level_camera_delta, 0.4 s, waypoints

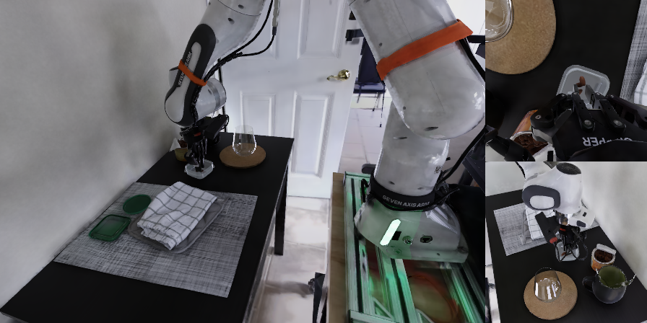R -180 492 753, 2 100 0, -27 0 -96, 18. Camera 521, -3 54 84, 100 5 0

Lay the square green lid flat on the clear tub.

R495500502500500501506
